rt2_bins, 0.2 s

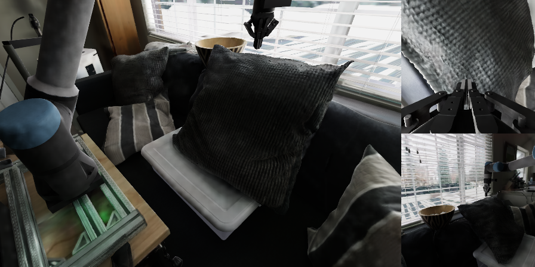R 733 -109 588, 5 10 -99, -87 50 0, 1. Camera 37 -537 781, 52 59 -61, 72 -69 -5

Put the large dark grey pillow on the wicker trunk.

0 141 119 122 128 128 128 255
